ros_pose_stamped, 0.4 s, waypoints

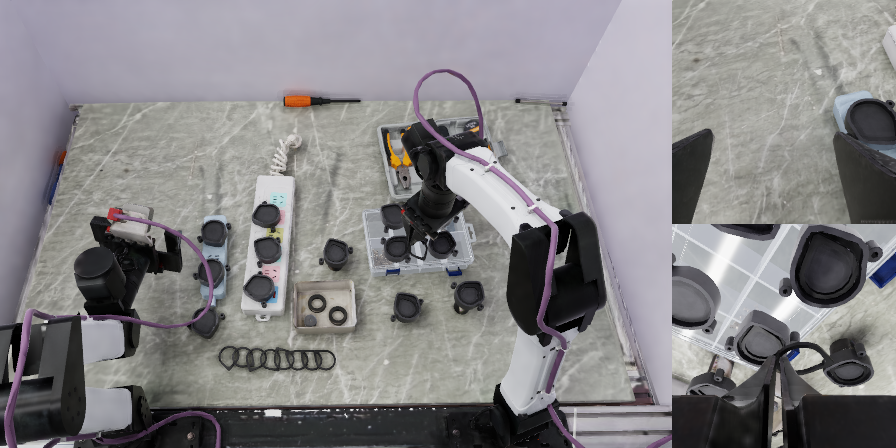R 330 -168 101, 11 -6 -99, -78 -62 -5, 4. L 345 311 106, 98 -13 -17, -15 -98 -10, 88. Camera -160 -4 976, 51 -2 -86, -1 -100 1
right_pose: {position: {x: 0.3300, y: -0.1683, z: 0.1015}, orientation: {x: 0.899, y: -0.434, z: 0.066, w: 0.004}}
right_gripper: {position: 0.0037}
left_pose: {position: {x: 0.3449, y: 0.3106, z: 0.1064}, orientation: {x: 0.760, y: -0.091, z: 0.644, w: 0.009}}
left_gripper: {position: 0.0884}

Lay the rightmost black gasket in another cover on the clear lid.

right_pose: {position: {x: 0.3895, y: -0.2173, z: 0.1091}, orientation: {x: 0.767, y: -0.640, z: 0.056, w: 0.002}}
right_gripper: {position: 0.0000}
left_pose: {position: {x: 0.3449, y: 0.3105, z: 0.1065}, orientation: {x: 0.759, y: -0.092, z: 0.644, w: 0.009}}
